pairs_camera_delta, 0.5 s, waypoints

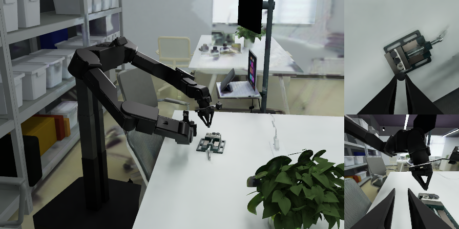R 82 37 1834, 16 -44 88, 99 5 -15, 27. L 191 48 1920, 22 97 13, -65 25 -72, 18. Camera 813, 0 -94 -34

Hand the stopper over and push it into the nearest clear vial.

R: position x=+1 y=+6 z=-7 rotation rx=-0.9 ry=+0.4 rz=+0.6 grip=+1 | L: position x=+2 y=+11 z=+4 rotation rx=+2.1 ry=-0.3 rz=+0.4 grip=-18
